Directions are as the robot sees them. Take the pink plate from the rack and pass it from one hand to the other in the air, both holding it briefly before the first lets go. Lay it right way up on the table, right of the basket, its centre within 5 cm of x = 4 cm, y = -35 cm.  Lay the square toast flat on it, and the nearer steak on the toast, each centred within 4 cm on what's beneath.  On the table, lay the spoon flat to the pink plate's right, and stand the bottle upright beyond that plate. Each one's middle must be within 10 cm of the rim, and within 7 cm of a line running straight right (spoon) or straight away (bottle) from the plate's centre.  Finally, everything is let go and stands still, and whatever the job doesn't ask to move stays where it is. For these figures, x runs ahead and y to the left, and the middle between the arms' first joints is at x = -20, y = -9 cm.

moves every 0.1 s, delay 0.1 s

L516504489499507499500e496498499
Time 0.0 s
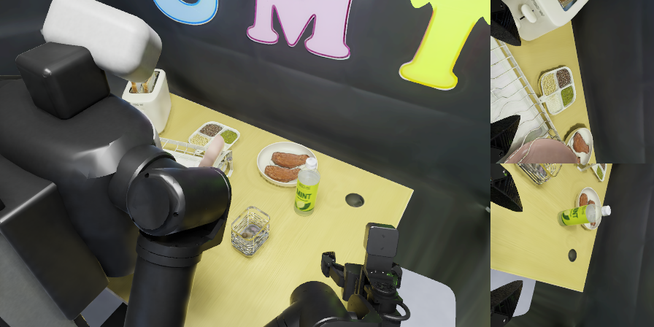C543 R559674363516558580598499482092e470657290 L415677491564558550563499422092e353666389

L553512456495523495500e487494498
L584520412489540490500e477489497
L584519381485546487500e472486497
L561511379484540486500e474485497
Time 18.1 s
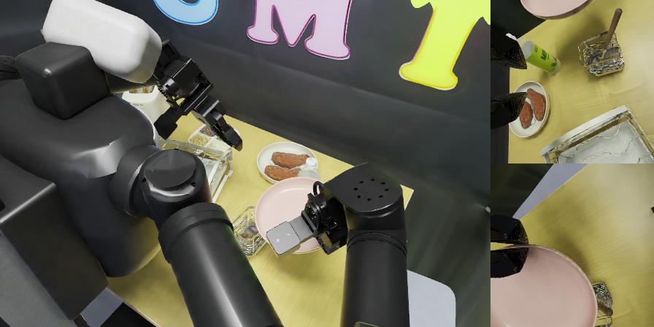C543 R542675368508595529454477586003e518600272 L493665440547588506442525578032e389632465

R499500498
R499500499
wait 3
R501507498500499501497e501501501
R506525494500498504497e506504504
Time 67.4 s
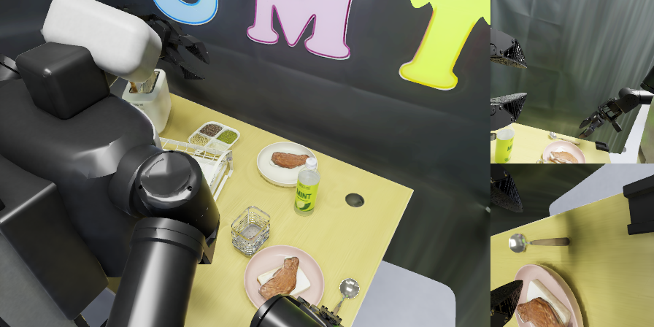C543 R546712343528582549421490561092e474617262 L477610446573524436465593495036e374646455

R498500498
R498501499
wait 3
R500501506501499500500e502503501
R501503525504497499500e507514504
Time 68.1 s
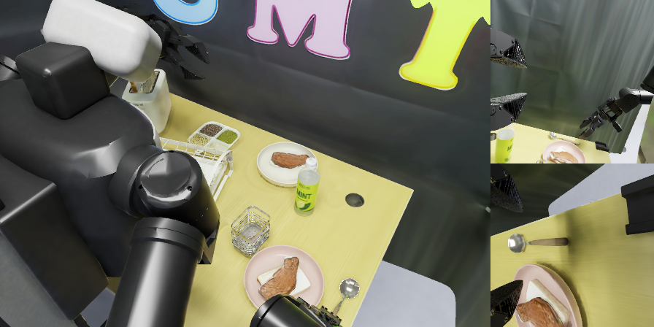C543 R546712343528582549421490561092e475618263 L477610446573524436465593495036e374646455

R503504551509495496500e514527509
R503501575512492494500e521537515
R499498590513489494500e528543521
R498489601515487492500e533544527
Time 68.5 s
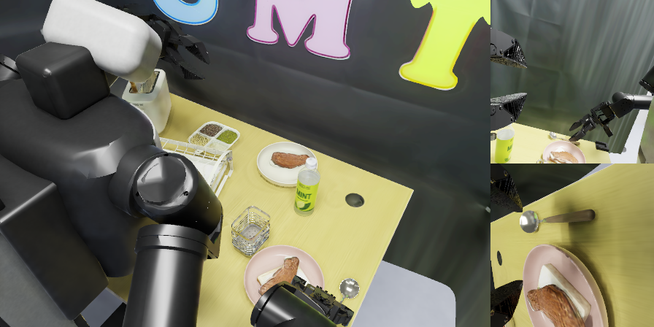C543 R547714365528574561416488553092e481628267 L477610446573524436465593495036e374646455

R495481602515487490500e535541531
R491476597514487489500e535535533
R488473587513487489500e534528533
R488473571510488490500e530520529
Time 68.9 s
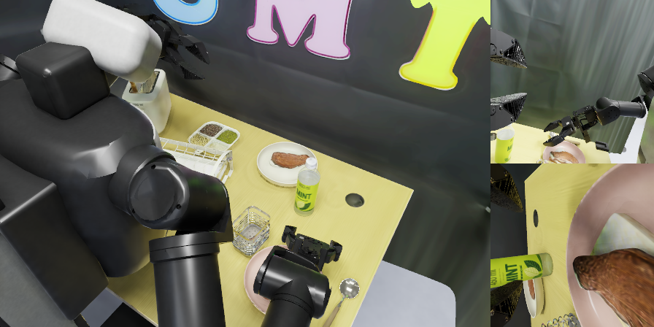C543 R544705408524554580406494532092e496643280 L477610446573524436465593495036e374646455

R490478552507491492500e524513523
R494485532505494494500e515507515
R497494513502497497500e506503506
R499499504
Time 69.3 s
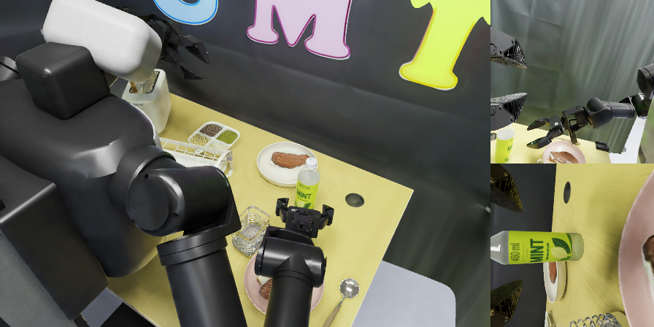C543 R542699422521547586403500524092e503648286 L477610446573524436465593495036e374646455

hold
hold
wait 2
R502502505e501504506
R508507519500501501500e504514519
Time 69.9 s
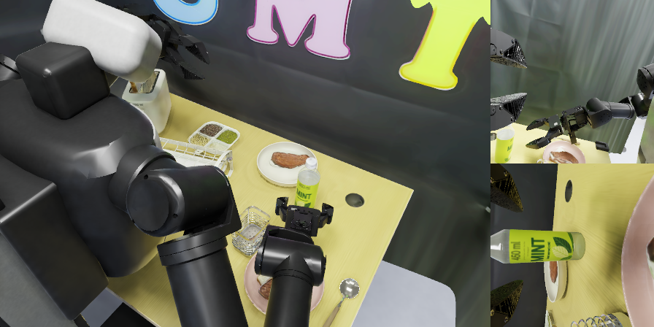C543 R542699423521547586403501523092e503649288 L477610446573524436465593495036e374646455

R512510536e508523535
R512507548e511525545
R508503549e512520544
R504499536501499499500e509512532
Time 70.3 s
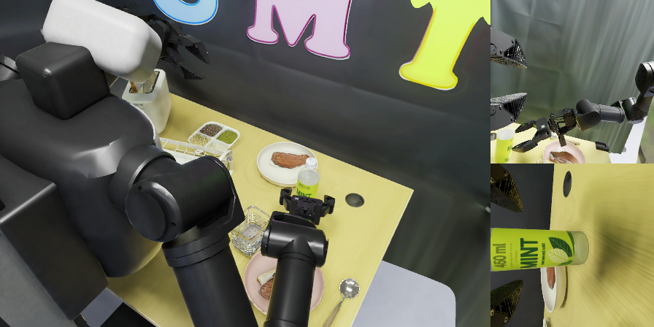C543 R546703439521548585403500524092e507656301 L477610446573524436465593495036e374646455

R502498517e504505514
R500499504
hold
hold
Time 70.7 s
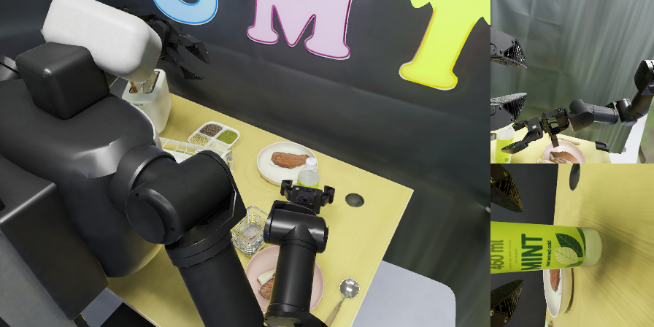C543 R547703443521547586403501523092e508659307 L477610446573524436465593495036e374646455

hold
R499500500500500500460
R499500500500500500460
R500500500500500500460
R500501500500500500460
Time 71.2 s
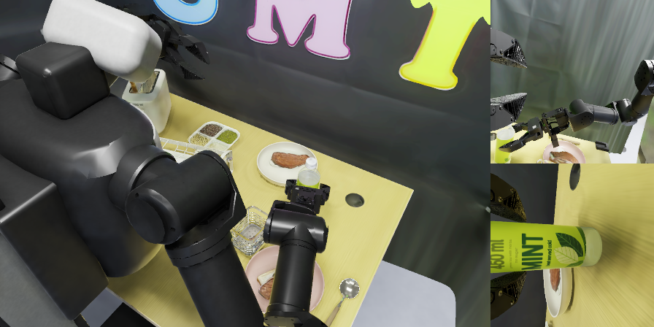C543 R546703443521547586403501523065e508659307 L477610446573524436465593495036e374646455

R500501500500500500460
R500501500500500500460
R500501500500500500460
R500495500
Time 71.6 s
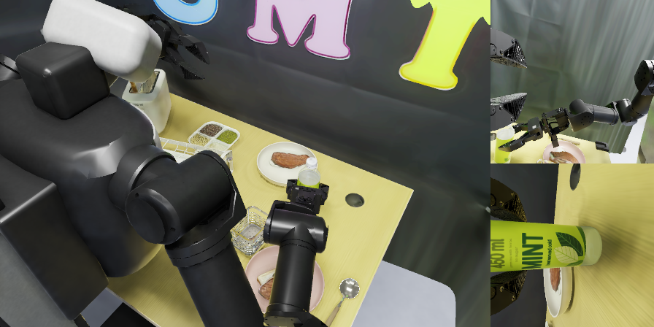C543 R546703443521547586403501523061e508659307 L477610446573524436465593495036e374646455

R500489500
R501487500
R503485501
R502484500
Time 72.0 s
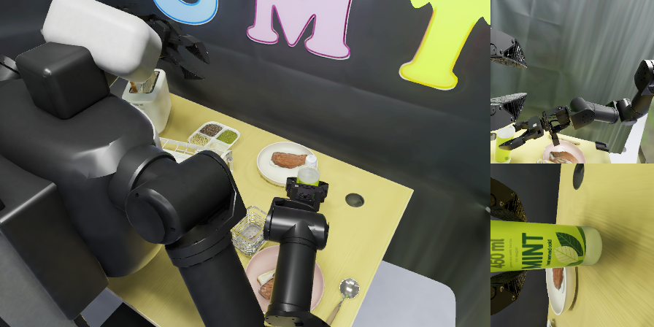C543 R546700443520547586403500523061e509658307 L477610446573524436465593495036e374646455

R503485501
R503490501
R502495501
R502496501
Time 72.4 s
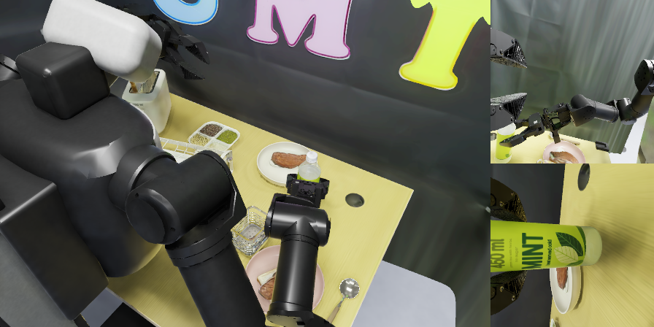C543 R546697443520547586403500523061e510658306 L477610446573524436465593495036e374646455

R502497501
R502497501
R502497501
R502497501
R501498500
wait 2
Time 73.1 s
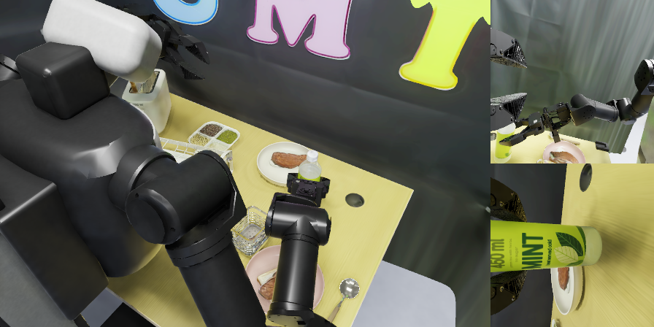C543 R546696443521547586403501523061e509658306 L477610446573524436465593495036e374646455

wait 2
R498501495501502501490e493502496
R496502482502507502490e476505485
R494505462502513502490e455505473
R498506443501517502490e440500464
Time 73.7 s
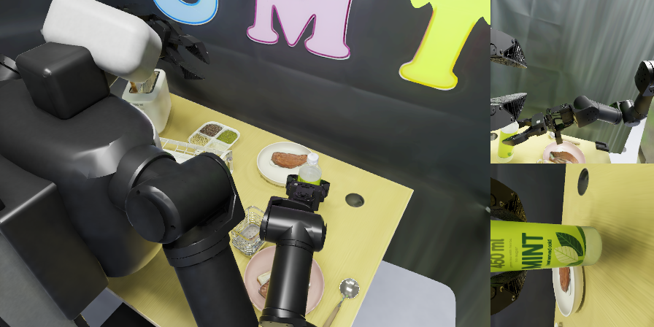C543 R546695438527545585405499530061e503658302 L477610446573524436465593495036e374646455

R504505432498520501490e437492462
R509502433497519500490e445487467
R505501453498512500490e463488478
R503502478498505500490e484494490
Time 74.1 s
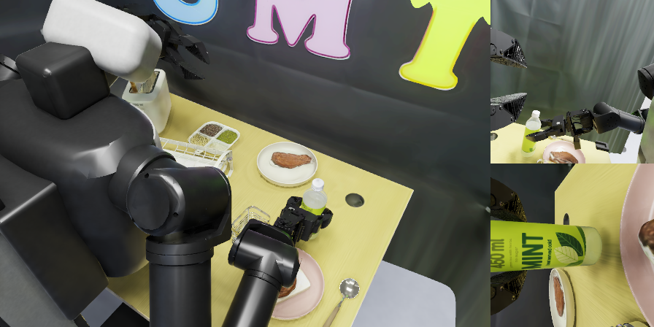C543 R548696412548547574416500554061e481656290 L477610446573524436465593495036e374646455

R501501494
hold
hold
hold
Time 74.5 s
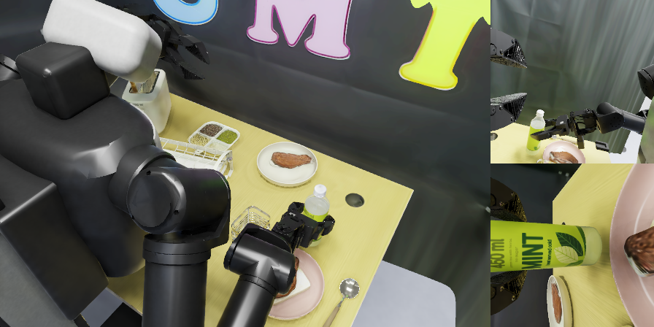C543 R548696411549547574417500555061e479655288 L477610446573524436465593495036e374646455

R499507500e498500500
R499520500e498501501
R498525500e498501501
R497516500e499501501
R498504501
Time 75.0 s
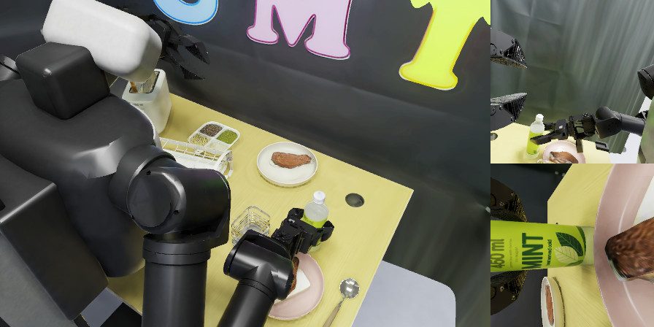C543 R549702410549547573417500555061e478655288 L477610446573524436465593495036e374646455

R499501501
hold
R499501501
R499501501
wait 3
R499501500500500500532
R499501500500500500532
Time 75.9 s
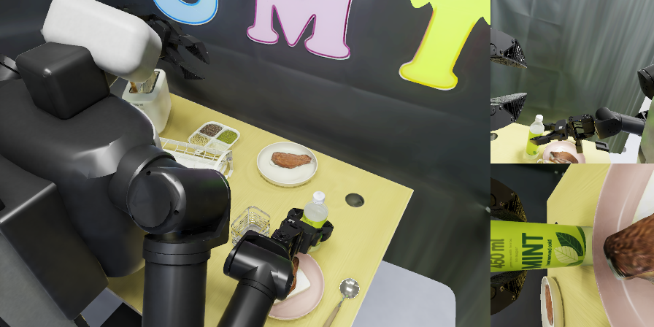C543 R548703411549547574417500555063e478655288 L477610446573524436465593495036e374646455

R500500500500500500528
R501499500500500499513
hold
hold
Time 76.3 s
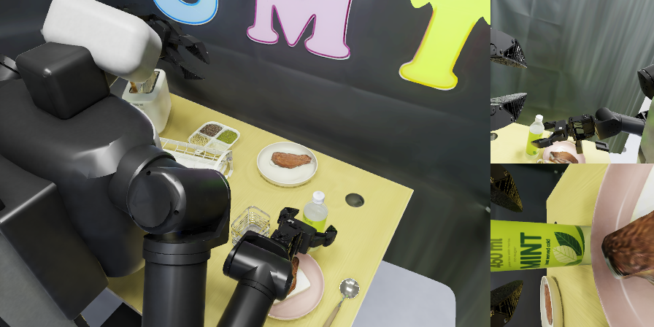C543 R548703411549547574417500555092e478655288 L477610446573524436465593495036e374646455

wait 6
R497498494e496496495
R489492481e489485482
R482484468e482471469
R477479463e480462464
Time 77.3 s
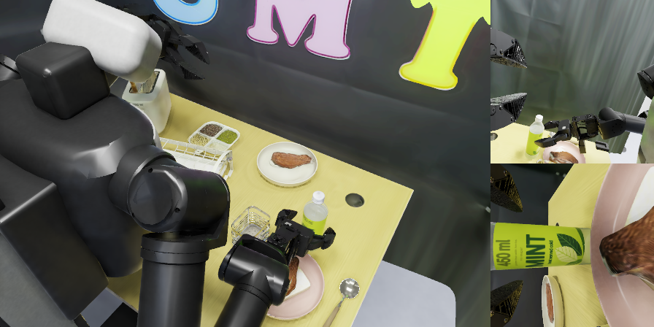C543 R544699404549546574417501555092e475650282 L477610446573524436465593495036e374646455

R478478467e482461468
R484484478e488471479
R493494490e495487491
R499498497
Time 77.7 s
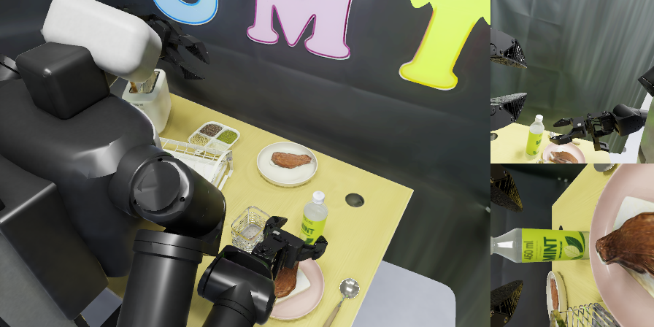C543 R538693395549547573417501555092e469639273 L477610446573524436465593495036e374646455

hold
hold
hold
hold
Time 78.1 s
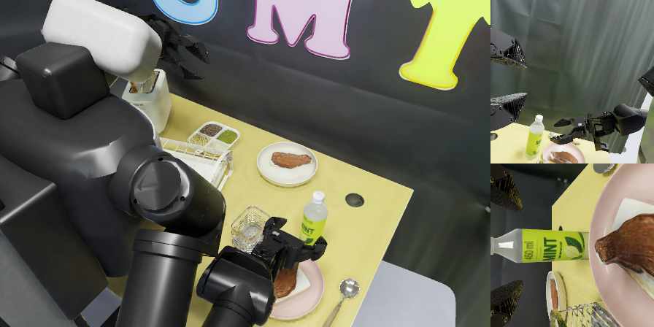C543 R538693395549547573417501555092e469638273 L477610446573524436465593495036e374646455

hold
hold
hold
hold
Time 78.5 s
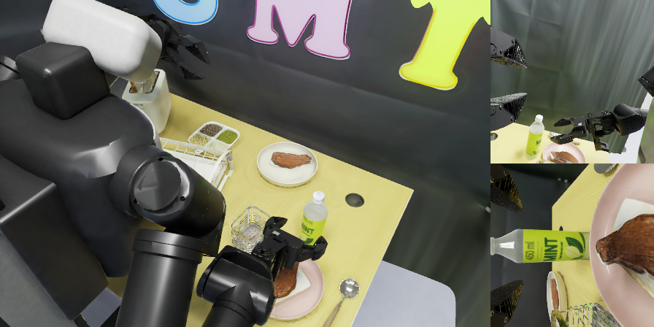C543 R538693395549547573417501555092e469638273 L477610446573524436465593495036e374646455

hold
hold
hold
hold
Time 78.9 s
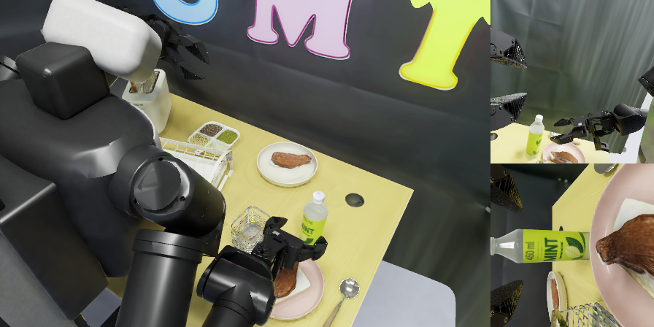C543 R538693395549547573417501555092e469638273 L477610446573524436465593495036e374646455

hold
hold
hold
hold
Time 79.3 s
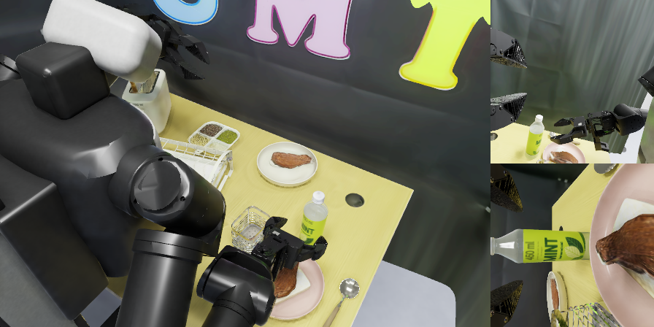C543 R538693395549547573417501555092e469638273 L477610446573524436465593495036e374646455

done
